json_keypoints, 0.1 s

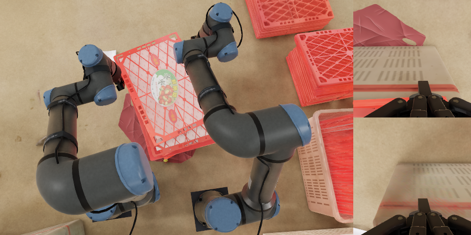R 650 -77 244, -10 19 -98, -88 -48 0, 0. L 498 225 247, 10 -19 -98, 88 47 0, 0. Camera 96 12 1366, 23 -3 -97, 9 -99 5
{"right": {"points": [662.3, -99.7, 360.8, 658.5, -72.0, 243.7, 641.0, -81.5, 243.7]}, "left": {"points": [486.2, 247.0, 364.3, 507.2, 229.4, 247.0, 489.2, 219.7, 247.0]}}

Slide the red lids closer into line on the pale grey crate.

{"right": {"points": [657.7, -83.6, 367.5, 658.0, -62.6, 248.9, 640.4, -72.1, 248.9]}, "left": {"points": [496.1, 233.4, 367.7, 513.4, 222.6, 249.0, 495.6, 213.1, 249.0]}}
